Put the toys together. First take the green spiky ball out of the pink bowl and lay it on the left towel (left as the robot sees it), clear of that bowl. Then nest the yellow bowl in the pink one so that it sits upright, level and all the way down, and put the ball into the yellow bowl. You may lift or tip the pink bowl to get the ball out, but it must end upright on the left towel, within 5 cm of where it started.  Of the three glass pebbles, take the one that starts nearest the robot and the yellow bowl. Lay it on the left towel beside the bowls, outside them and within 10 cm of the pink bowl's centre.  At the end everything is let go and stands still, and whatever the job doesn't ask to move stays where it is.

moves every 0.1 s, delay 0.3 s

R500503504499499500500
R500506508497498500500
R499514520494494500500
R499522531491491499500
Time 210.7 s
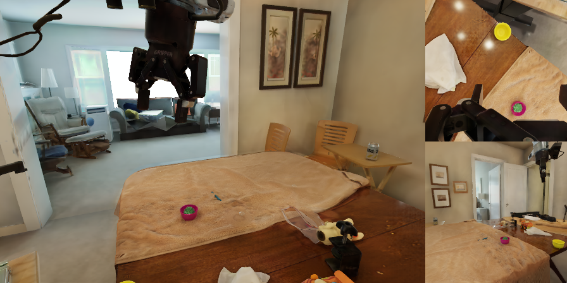C515 R478520338480598500417483554089e384450288

R501519526491493499500
R503522529490492498500
R505523530489492498500
R506525535488491497500
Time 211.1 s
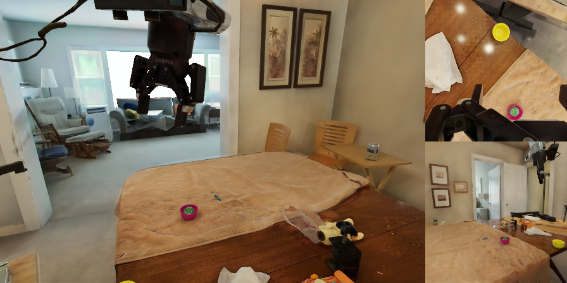C515 R477523343479598495415484550089e386450291

R506518528490493497500
R507519531490493497500
R508519532489492497500
R508521537488491497500
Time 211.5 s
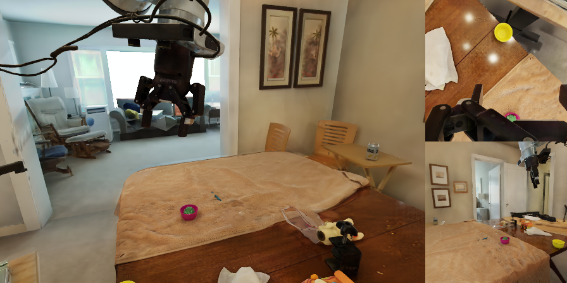C515 R475531352480596483410489542089e391449297

R508517531490493497500
R509519534490493498500
R510520535489492498500
R509522539488491497500
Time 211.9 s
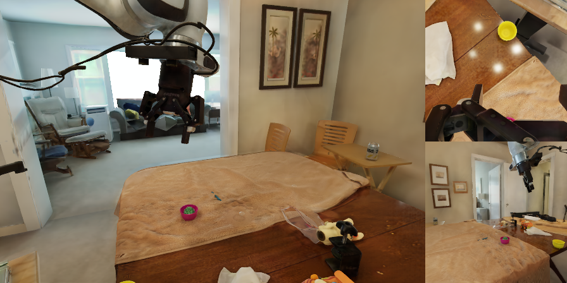C515 R475538362483594470406494534089e397450306

R508518533490493497500
R507519534489493498500
R507519535489492498500
R507520538487491498500
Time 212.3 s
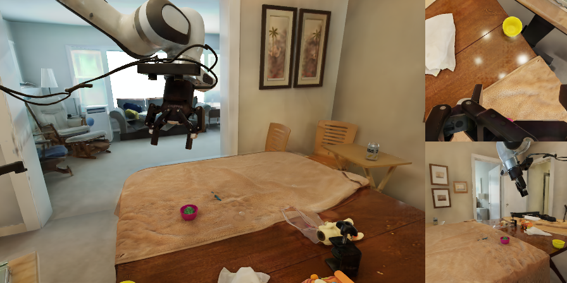C515 R475545370487591462404497526089e403451314

R505515531489493498500
R505517533488493498500
R505517535488493498500
R505519539487491498500
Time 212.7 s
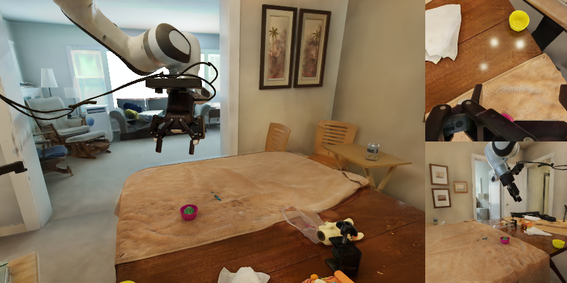C515 R475552379492587452401500517089e408455324

R505515533489493498500
R505518534488493498500
R506520535488493498500
R506522538487491497500
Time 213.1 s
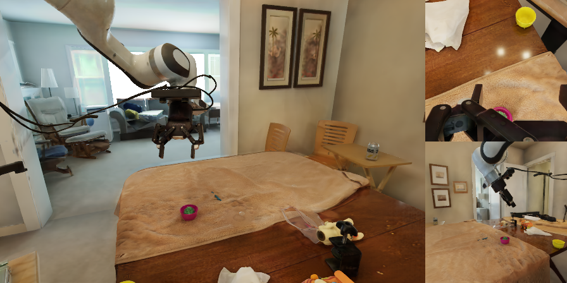C515 R475559390498581442400501506089e413462337

R505517532489493498500
R505522530488492498500
R507526528488491498500
R508531529487489498500
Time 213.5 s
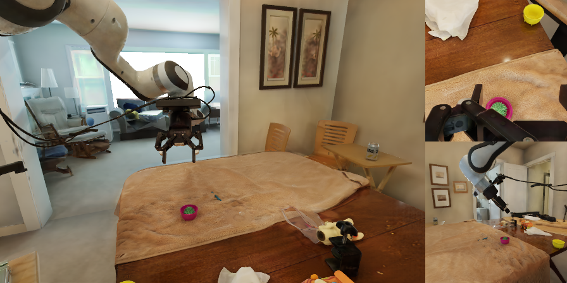C515 R475565397503576435400502498089e416469347

R508538524486489499500
R508542519486489499500
R509540513487490499500
R509530510489492499500
